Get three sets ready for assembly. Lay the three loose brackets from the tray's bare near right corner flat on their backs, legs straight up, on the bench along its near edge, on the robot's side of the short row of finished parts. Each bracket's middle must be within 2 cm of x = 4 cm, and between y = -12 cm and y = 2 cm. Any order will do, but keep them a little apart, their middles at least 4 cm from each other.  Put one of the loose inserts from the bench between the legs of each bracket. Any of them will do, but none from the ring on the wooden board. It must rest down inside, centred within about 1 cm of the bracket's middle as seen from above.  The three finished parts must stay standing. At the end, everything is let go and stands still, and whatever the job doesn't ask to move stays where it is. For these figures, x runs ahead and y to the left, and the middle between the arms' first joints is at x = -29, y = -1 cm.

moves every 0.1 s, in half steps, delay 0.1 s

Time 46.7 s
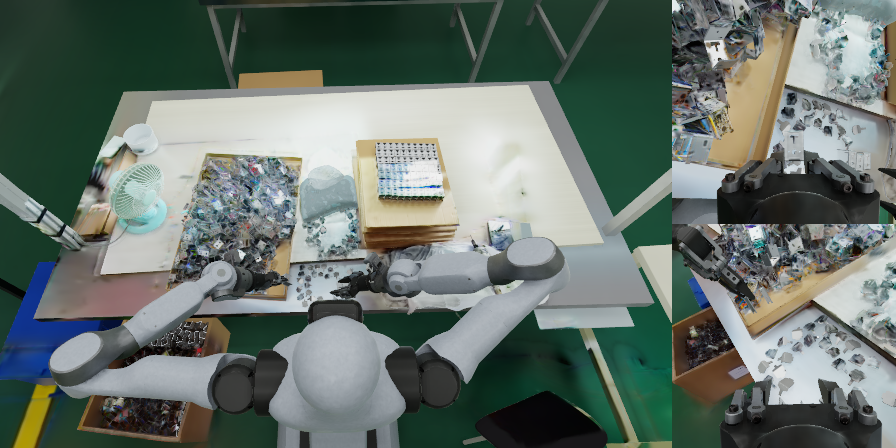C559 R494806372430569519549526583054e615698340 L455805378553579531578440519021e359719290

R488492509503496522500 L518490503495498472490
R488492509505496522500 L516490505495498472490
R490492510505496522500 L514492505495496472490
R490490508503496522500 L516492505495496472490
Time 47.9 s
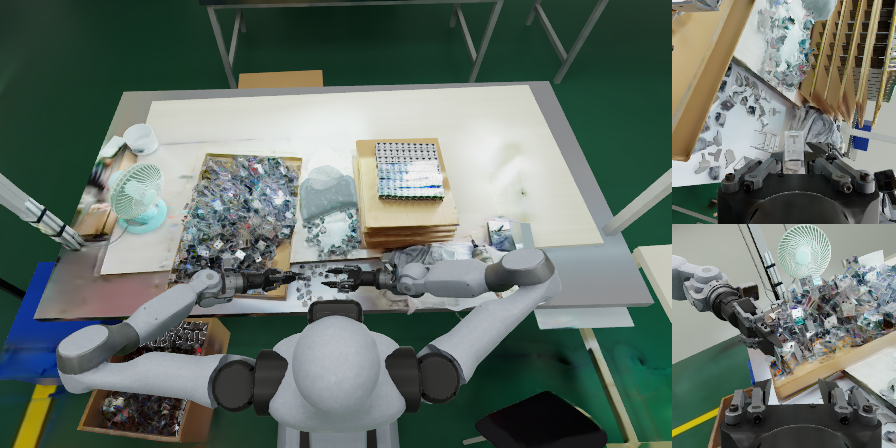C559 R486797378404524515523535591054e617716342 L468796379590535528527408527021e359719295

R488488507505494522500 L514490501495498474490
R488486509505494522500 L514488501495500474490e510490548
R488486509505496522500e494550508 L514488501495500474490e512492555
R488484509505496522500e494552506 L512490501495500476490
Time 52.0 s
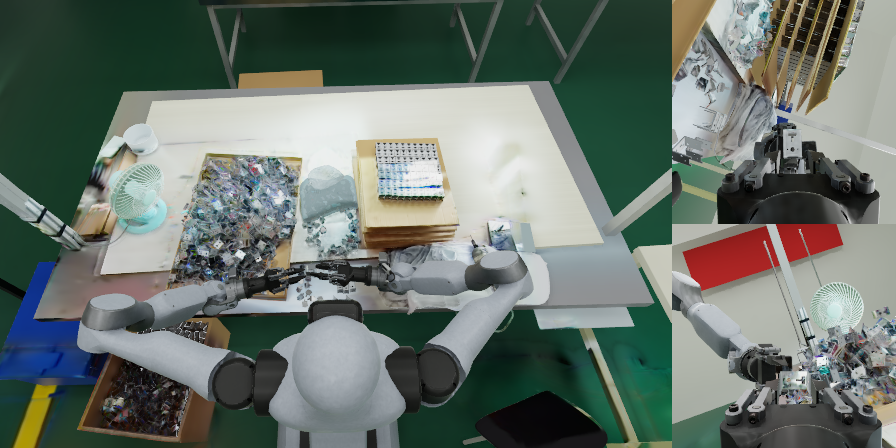C559 R477791380400498509508532594034e612730347 L471790378597502525494405531031e364717315

R522504495495504482490 L496508510521512513500e515480533
R522506493495504482490 L505510514521512513500e522474549
R522508491495504482490 L512512511519514513500
R520508491497506482490 L512516509519514513500
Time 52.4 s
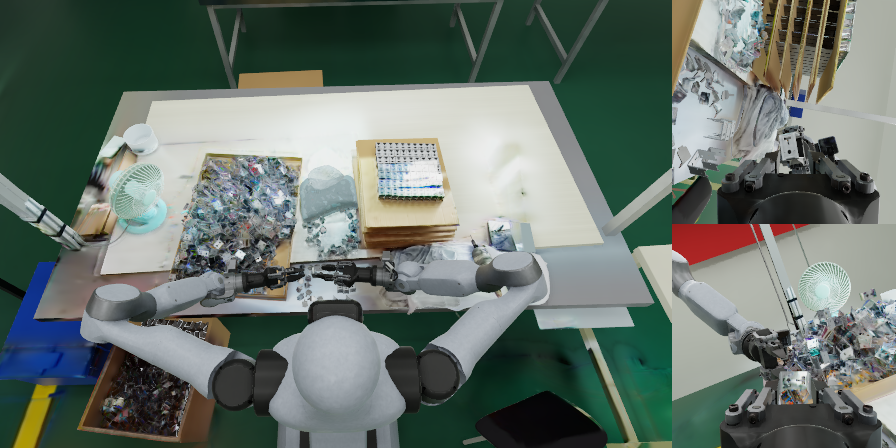C559 R482793379401512512515534593034e617724343 L472792379598508517505401516031e367715320

R520506491497506482490 L514512511519512513500
R520508491495504484490 L513508513521512513500
R520508493495504484490 L513508513521514513500e526474541
R520510493497504482490 L513508515521514513500e530472545
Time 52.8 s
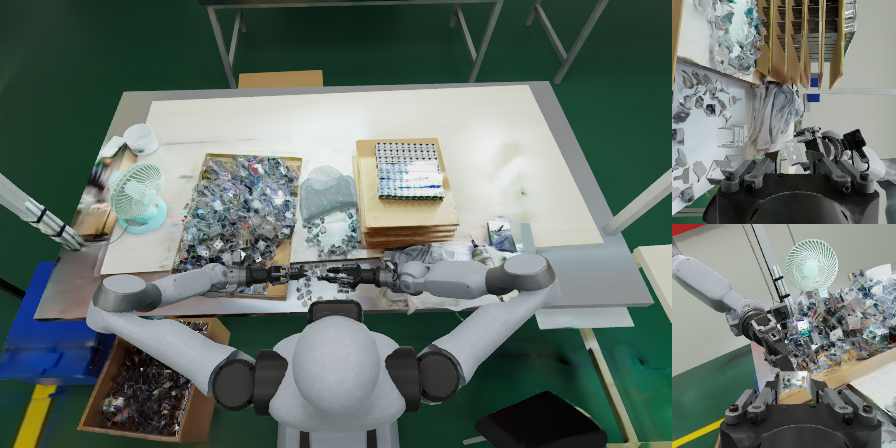C559 R486796378404526514523535591034e620719339 L474794381598514511514401503031e369713325

R500500500500500500490 L500500500500500500500
R500500500500500500490 L500500500500500500500
R506510500 L493516486
R504498500 L502504498
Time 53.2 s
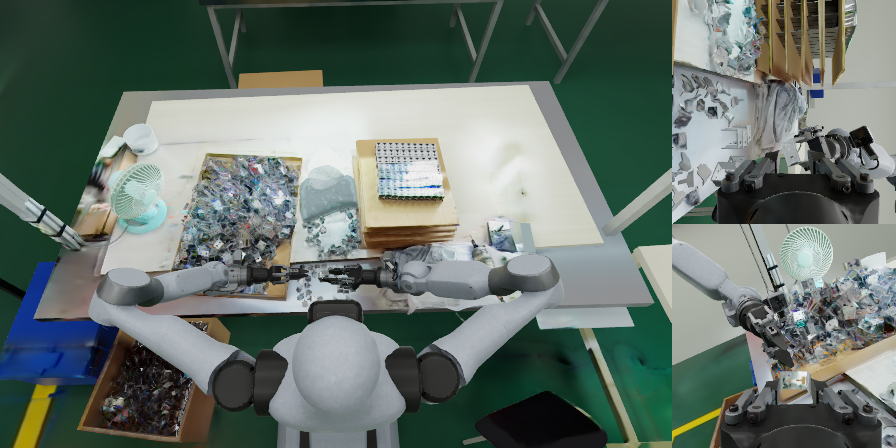C559 R487796378405529515525534591034e621717338 L474796380598516509516401501031e371711327

hold
Le494510492
Le494510492
hold
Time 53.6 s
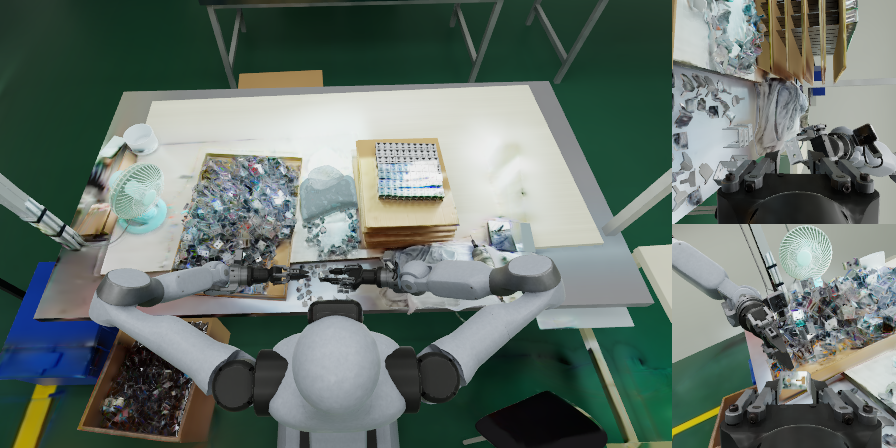C559 R487796378405529515525534591034e621717337 L474796380598516509516401500031e370712327

hold
hold
R508506496498502492490 L500492498502500502500
R516512495497504484490 L500484498502500506500
R518508491497504484490 L502480498505498512500
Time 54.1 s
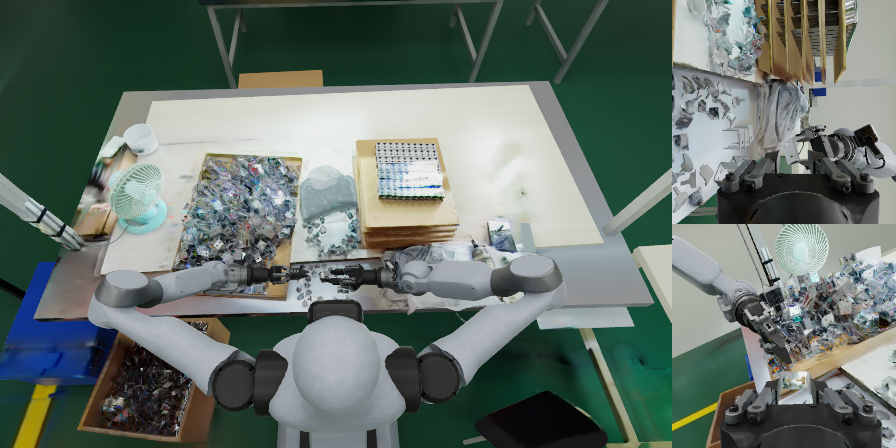C559 R489798377408535516528534590034e622715336 L474795380598518509518402499031e370710324

R518508491497504484490 L502482498507496518500e491458468
R518510491495504482490 L502492502509496520500e499456478
R518508491495504482490 L502506504509496522500
R516506491497504484490 L502516504507496522500
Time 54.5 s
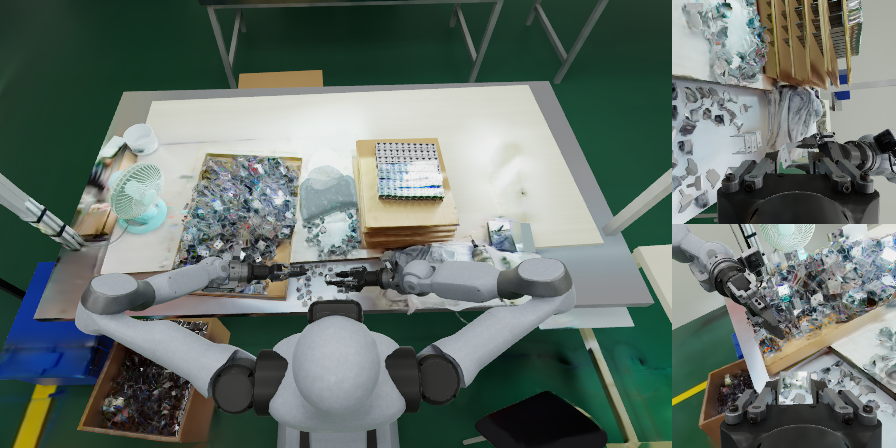C559 R493800376414547517536533588034e624711332 L474794381594532514534406494031e368704320

R518508491497504484490 L502514504507496520500
R519510489495504482490 L502514506509496520500
R518508491495504482490 L502514504509496522500e508472498
R516508491495504484490 L502514504509498522500e510470500
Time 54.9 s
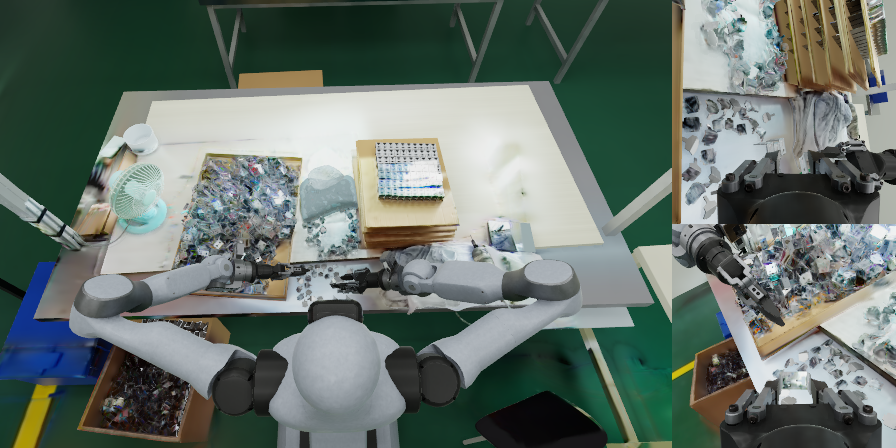C559 R498803374421559518543530585034e624708330 L473798383586546520549413490031e369700318

R518508493497504484490 L502516502507498522500
R518510491497504482490 L502516504507496522500
R516510491495504482490 L504514502509498520500
R517510489495504482490 L504514502509498520500
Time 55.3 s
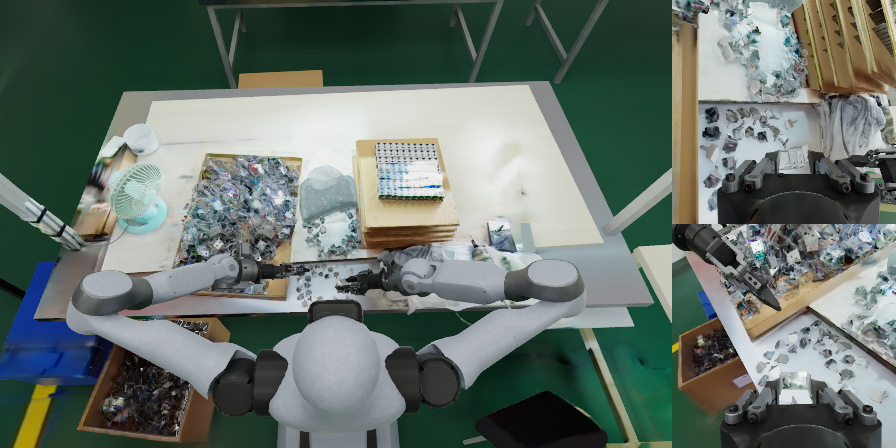C559 R502805372431570519550527583034e624704329 L473802385577558525563423486031e371695319

R516510491497504482490 L502518502507498522500
R517510489495502482490 L504516500507498522500
R517510489495502482490 L504516502509496522500
R516508493497504482490 L506514502509496522500
